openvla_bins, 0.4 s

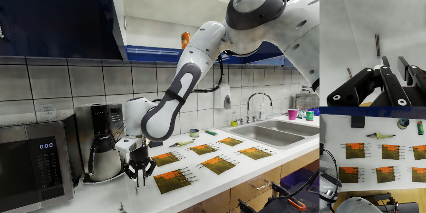R -77 311 528, 4 99 14, 98 -7 17, 20. Camera 424, -5 -99 -13

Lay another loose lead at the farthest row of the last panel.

122 129 121 129 121 128 59
